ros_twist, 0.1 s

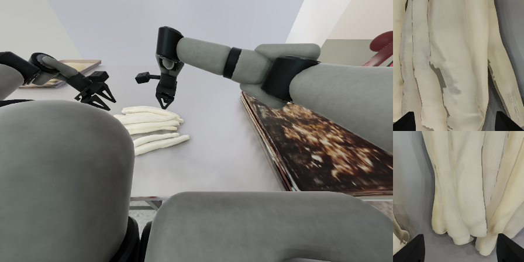R 502 196 142, 3 30 -95, 100 1 3, 44. L 496 430 142, 7 -48 -87, -99 5 -11, 49. Base. Camera 66 61 422, 70 0 -72, 0 -100 0

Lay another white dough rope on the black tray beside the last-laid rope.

right_twist: {linear: {x: 0.000, y: 0.000, z: 0.000}, angular: {x: 0.00, y: 0.00, z: 0.00}}
right_gripper: {position: 0.045}
left_twist: {linear: {x: 0.000, y: 0.000, z: 0.000}, angular: {x: 0.00, y: 0.00, z: 0.00}}
left_gripper: {position: 0.050}
cmd_vel: {linear: {x: 0.000, y: 0.048}, angular: {z: 0.00}}
